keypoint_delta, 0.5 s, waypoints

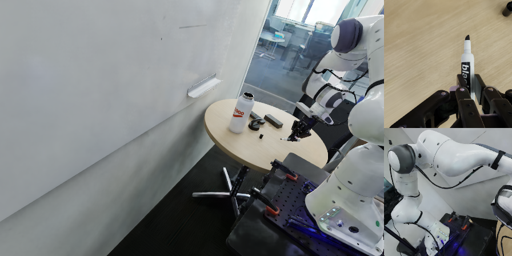R 677 611 962, -39 92 -10, -14 5 99, 16. Camera 685, 11 56 82, 98 -19 0

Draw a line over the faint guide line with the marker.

R351376517496497497508502465
